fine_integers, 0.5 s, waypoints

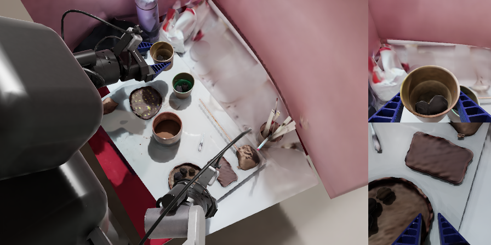R 277 -147 34, 47 18 -87, 37 -93 0, 23. L 393 211 161, 92 -10 -38, -7 -99 10, 63. Camera 124 -250 1208, 19 24 -95, 81 -58 1
27684,-14731,3389,-28931,-5519,-7780,2264,39255,21062,16081,25136,-53,16724,6305

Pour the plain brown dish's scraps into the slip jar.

27827,-14644,3142,-28887,-5590,-7725,0,33021,10806,18317,23355,572,14113,6038
